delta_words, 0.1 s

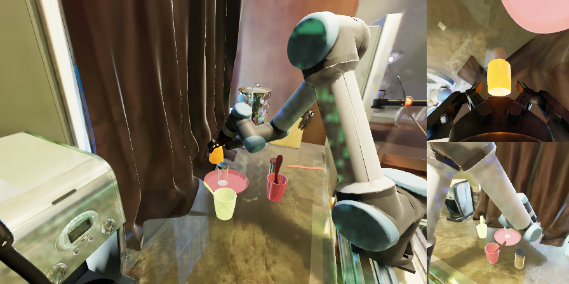R 28 431 936, -30 81 50, -85 1 -52, 85. Camera 504, 0 39 92, 100 -1 0

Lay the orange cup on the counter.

R left 5 down 12 away 8 tipaway 0 open 1
